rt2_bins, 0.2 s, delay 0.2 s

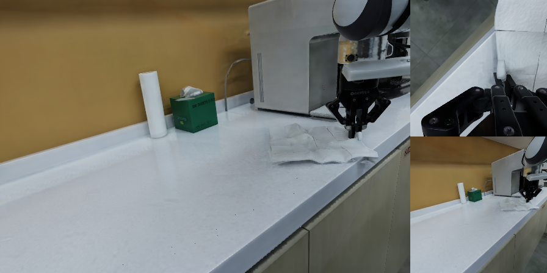R 503 -175 20, -1 0 -100, 70 71 0, 9. Camera 243 415 256, 79 -51 -33, -57 -81 -13

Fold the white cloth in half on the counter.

0 128 128 128 128 128 128 254
